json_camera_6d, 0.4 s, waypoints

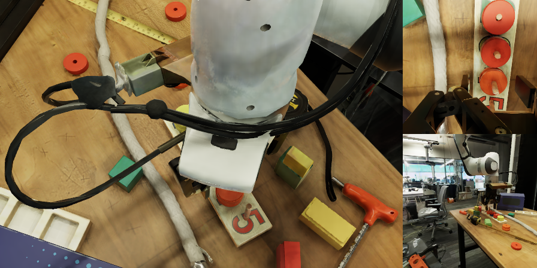R 30 56 546, -3 48 88, 87 -41 26, 56. Camera 560, 2 -47 -88
{"arm": {"position": [0.030, 0.056, 0.546], "rotation": [-0.484, -0.775, 0.407, 0.874, -0.410, 0.259], "gripper": 0.056}}

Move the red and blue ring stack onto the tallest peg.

{"arm": {"position": [0.018, 0.031, 0.565], "rotation": [-0.493, -0.774, 0.398, 0.870, -0.430, 0.241], "gripper": 0.055}}
